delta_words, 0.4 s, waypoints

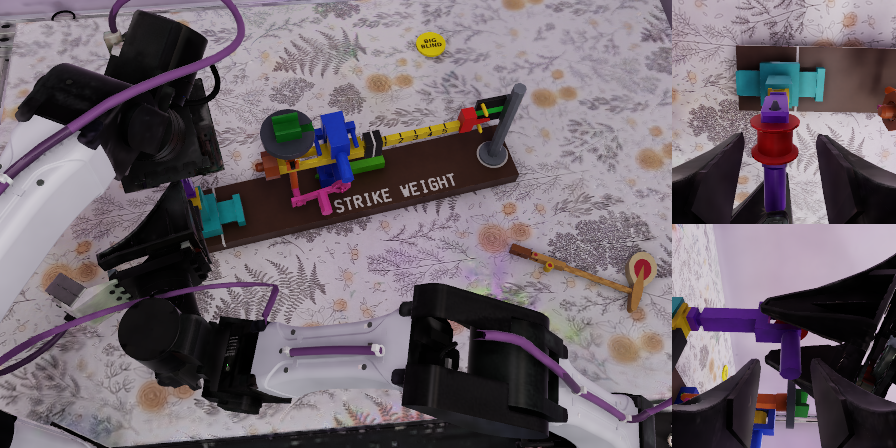R -187 625 317, -34 3 94, -4 -100 2, 39. L -190 627 363, -13 86 49, 96 0 27, 53. Camera 813, -1 91 42, 100 1 0

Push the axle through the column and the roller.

R up 1 near 3 tipaway 0 open 1 L right 1 up 17 near 11 tipaway 0 open 1
